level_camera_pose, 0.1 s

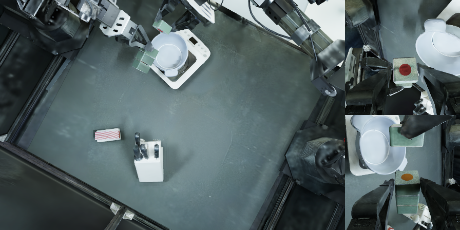R -71 608 234, 70 67 -24, 53 -72 -45, 37. L -20 602 296, -72 68 -18, 70 67 -26, 36. Camera 778, 0 100 9, 100 0 0
R482652309570567476553428455037 L495650324428568482570567474036

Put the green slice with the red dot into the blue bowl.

R482652309570567476554428455000 L492651320429567480570567476000
